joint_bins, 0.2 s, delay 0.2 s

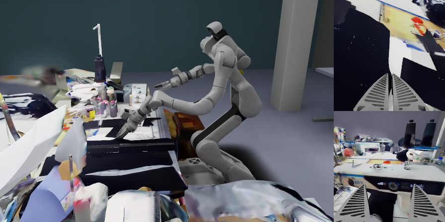R joints -129 4 8 -164 5 -16 6, 345 -257 237, 93 0 -36, 0 -100 0, 119. L joints 35 11 11 -94 -51 64 24, 648 82 34, 60 -31 -74, -11 -95 30, 8. Base. Camera 653 1863 847, -17 -92 -34, -98 18 0

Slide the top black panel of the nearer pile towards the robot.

128 128 128 128 128 128 128 252 128 128 127 130 127 126 124 0 128 128 128
